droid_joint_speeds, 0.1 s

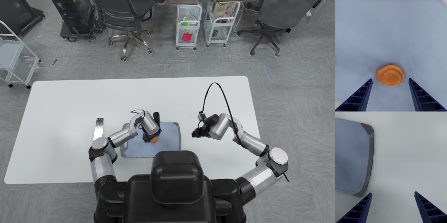R joints -48 -69 44 -117 -76 71 -47, 359 -183 125, 21 27 -94, 21 -95 -23, 70. L joints -59 36 -56 -86 62 88 -5, 369 95 30, 1 0 -100, 59 -81 1, 60. Camera 13 -3 1275, 40 0 -92, -2 -100 -1

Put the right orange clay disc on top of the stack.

[0.00, 0.00, 0.00, 0.00, 0.00, 0.00, 0.00, 0.32, -0.15, 0.12, 0.14, -0.27, 0.17, 0.25, -0.11, 0.37]
